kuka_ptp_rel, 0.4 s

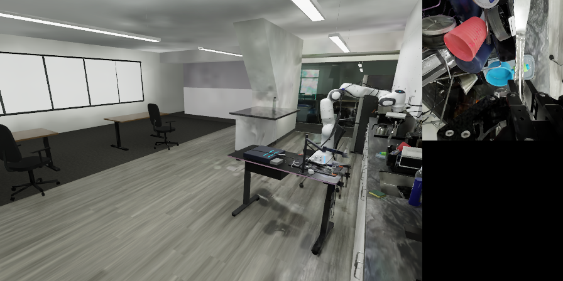R joints 7 -13 11 -120 27 115 -74, 480 252 396, 6 40 -91, -99 16 0, 14. Camera 541 -2340 818, -64 72 -27, 75 66 0

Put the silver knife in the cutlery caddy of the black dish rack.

PTP_REL {A1 2.09, A2 1.48, A3 2.77, A4 0.37, A5 2.45, A6 5.01, A7 3.84}
GRIP(0.0)
